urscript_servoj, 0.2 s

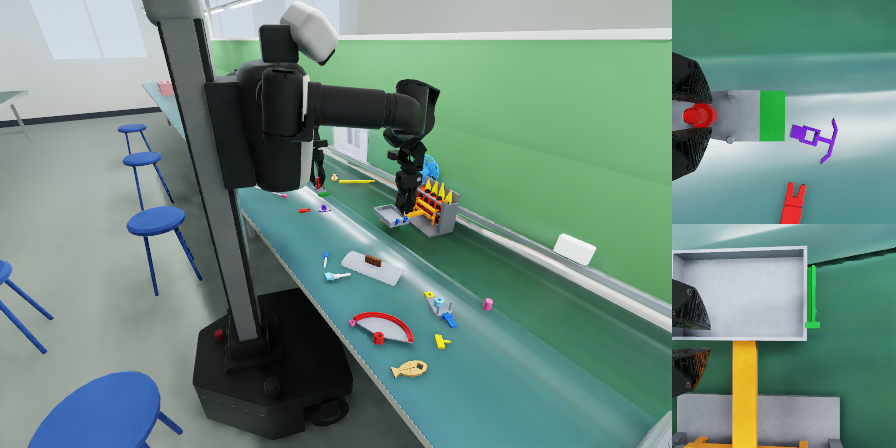R joints 90 -170 -71 -85 -41 61 43, 451 -11 80, 0 0 -100, 99 12 0, 14. L joints 71 60 38 -137 -3 30 -55, 194 361 64, 5 -27 -96, -98 -20 0, 20. Camera -78 -940 647, 23 83 -51, 96 -27 0
servoj([1.5745, -2.9748, -1.2415, -1.4837, -0.7092, 1.0643, 0.7477]) # right
rq_move(215) # right
servoj([1.2467, 1.0520, 0.6592, -2.3864, -0.0597, 0.5201, -0.9669]) # left
rq_move(200) # left

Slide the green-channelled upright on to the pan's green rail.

servoj([1.5841, -2.9767, -1.2384, -1.4772, -0.7066, 1.0610, 0.7420]) # right
rq_move(216) # right
rq_move(231) # left
